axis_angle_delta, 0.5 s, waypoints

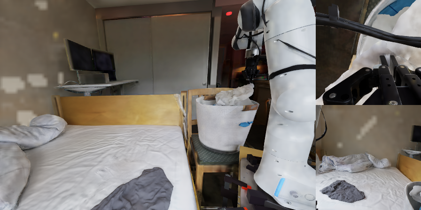R 106 -568 466, -1 2 -100, 73 68 1, 9. Camera 142 568 558, 54 -81 -24, -83 -55 -4

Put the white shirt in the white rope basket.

position: 0.3 -0.5 -1.3; rotation: -0.97 -0.26 -0.02 1.3; gripper: 0.0
